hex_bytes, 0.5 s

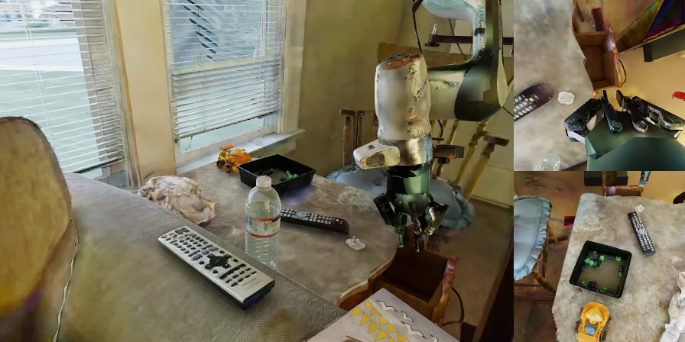R 306 391 573, 21 97 -9, 63 -21 -75, 28. Camera 449, 1 40 92, 100 -2 0

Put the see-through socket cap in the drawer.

7E474079280277AC66AEE
